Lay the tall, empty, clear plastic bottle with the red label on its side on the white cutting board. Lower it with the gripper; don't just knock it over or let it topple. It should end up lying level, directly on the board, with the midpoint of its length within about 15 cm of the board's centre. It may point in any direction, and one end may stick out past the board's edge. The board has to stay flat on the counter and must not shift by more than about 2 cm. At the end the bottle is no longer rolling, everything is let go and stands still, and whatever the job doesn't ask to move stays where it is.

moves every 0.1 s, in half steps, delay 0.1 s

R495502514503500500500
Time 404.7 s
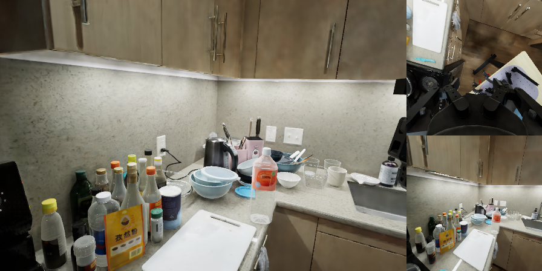C512 R588536320499600498598500481085

R490506524504500499500
R478514558513500498500
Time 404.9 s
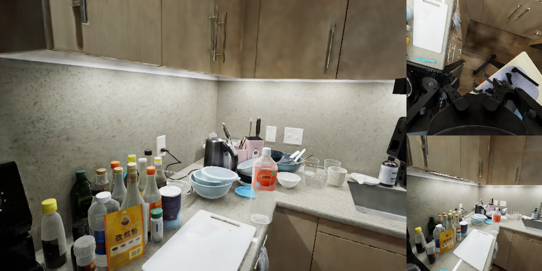C512 R587536322499600499598501482085

R468520582519500496500
R455526615525500494500
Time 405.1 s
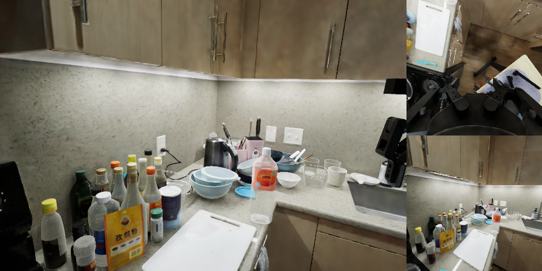C512 R585536327500600504598501482085

R452530624528500494500
R449534634530500493500
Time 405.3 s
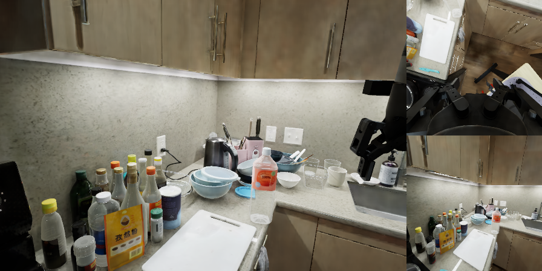C512 R581538338501599512598501482085

R452534634532500494500
R453534636534500492500
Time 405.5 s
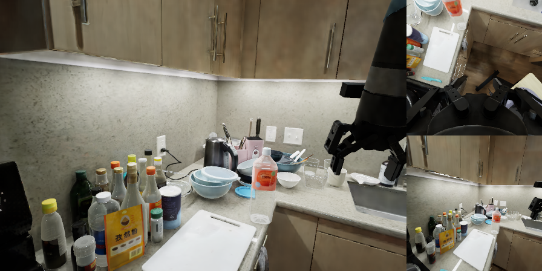C512 R577541350503597523598501482085

R456534636537500493500
R457534638539500492500
